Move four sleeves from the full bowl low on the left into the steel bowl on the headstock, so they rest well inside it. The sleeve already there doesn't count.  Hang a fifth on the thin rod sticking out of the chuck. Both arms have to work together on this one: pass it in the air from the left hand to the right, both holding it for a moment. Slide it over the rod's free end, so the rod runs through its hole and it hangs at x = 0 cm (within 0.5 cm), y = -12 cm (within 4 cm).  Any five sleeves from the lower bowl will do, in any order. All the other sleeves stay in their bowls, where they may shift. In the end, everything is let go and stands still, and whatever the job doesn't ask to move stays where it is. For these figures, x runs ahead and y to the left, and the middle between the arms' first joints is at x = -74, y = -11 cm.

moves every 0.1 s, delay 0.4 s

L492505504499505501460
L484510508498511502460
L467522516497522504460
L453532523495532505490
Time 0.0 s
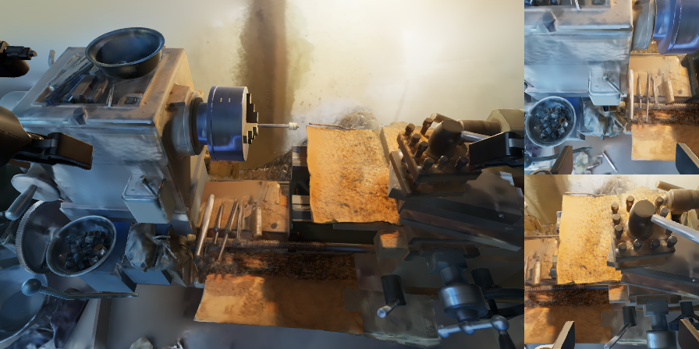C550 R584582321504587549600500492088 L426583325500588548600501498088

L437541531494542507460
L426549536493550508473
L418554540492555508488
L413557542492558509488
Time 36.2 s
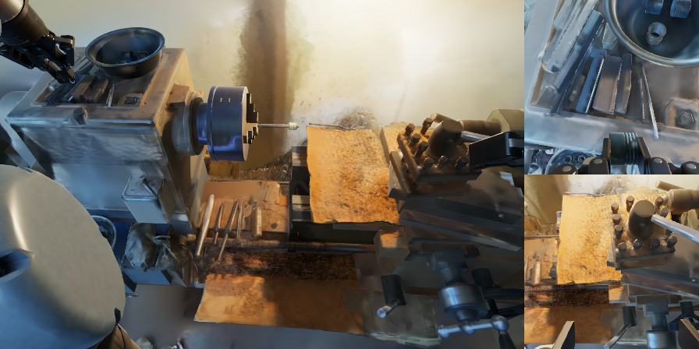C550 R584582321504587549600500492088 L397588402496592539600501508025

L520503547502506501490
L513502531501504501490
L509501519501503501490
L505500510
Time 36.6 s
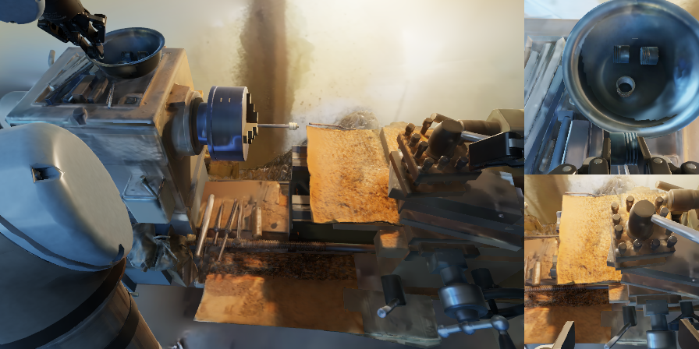C550 R584582321504587549600500492088 L404588420498591541600502500025

L503499505
L501499502
L501498501
hold
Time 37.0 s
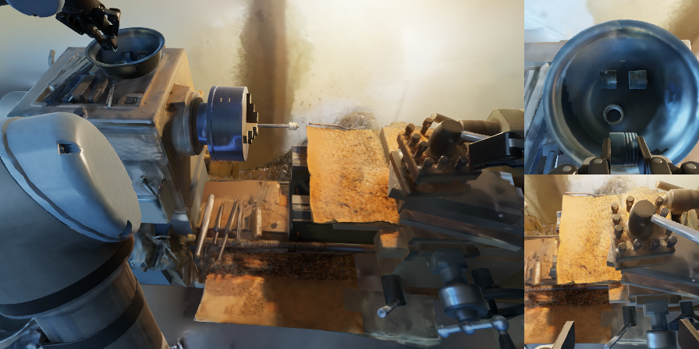C550 R584582321504587549600500492088 L407589427499591542600503497025

hold
hold
hold
hold
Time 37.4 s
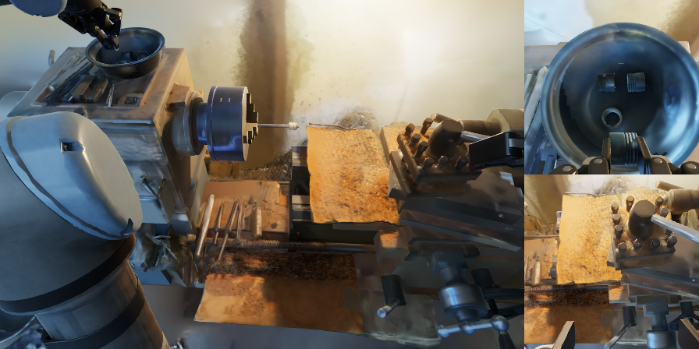C550 R584582321504587549600500492088 L407589428498591542600503496025

L503503506499500499490
L507507512498500499490
L513517523496500499490
L518526532494500499490
L517534536495500500490
L516541536496500500490
L511541530
L507540525
L504534519
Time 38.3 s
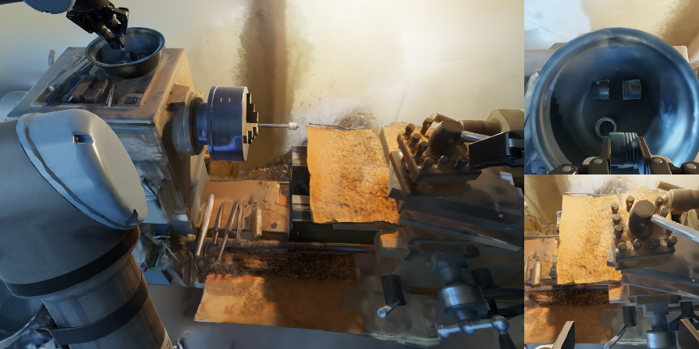C550 R584582321504587549600500492088 L410593433499592540600503496025

L502529514
L501520509
L500515505
L500509503
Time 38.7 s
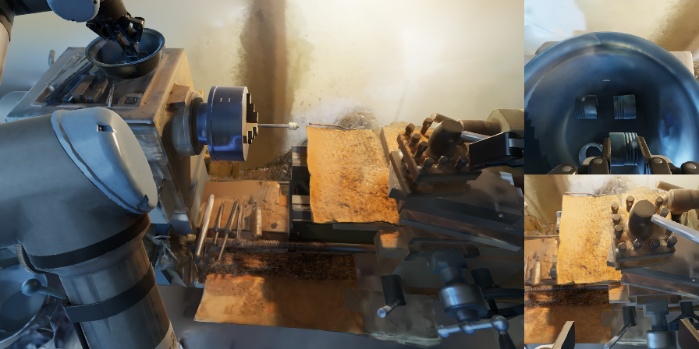C550 R584582321504587549600500492088 L413602441499593538600503496025

L500506501
L500504500
L500503500
L500503500
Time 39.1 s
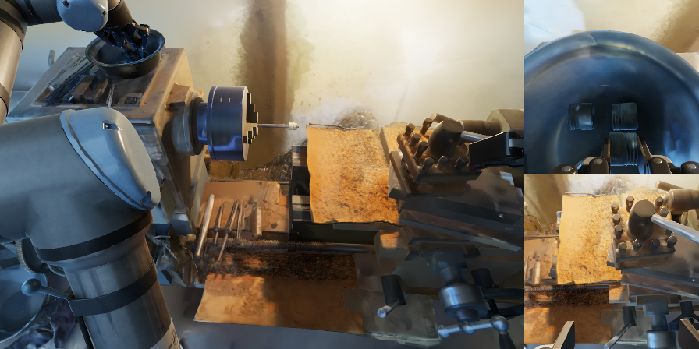C550 R584582321504587549600500492088 L413606443499593538600503496025

L500502500
hold
hold
hold
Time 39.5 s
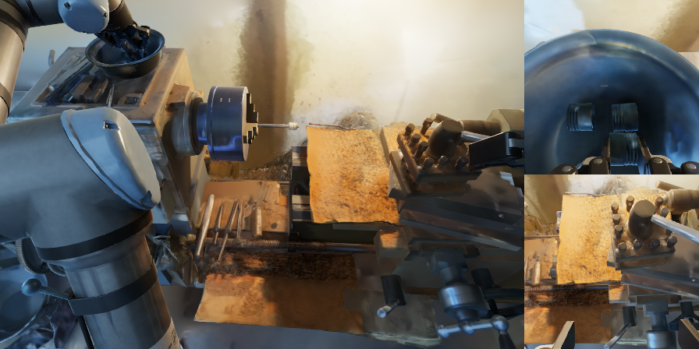C550 R584582321504587549600500492088 L413607443499593538600503496025

hold
L500499500500500500514
L500499500500500500511
L500499500500500500511
L500498499500500500511
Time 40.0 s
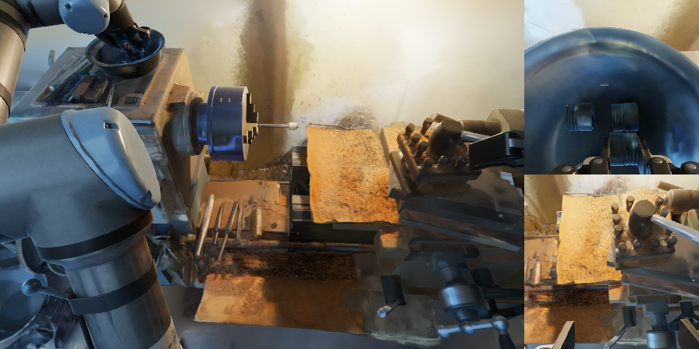C550 R584582321504587549600500492088 L413607443499593537600503496025

L500489496500500500510
L500480492
L499466485
L498453480
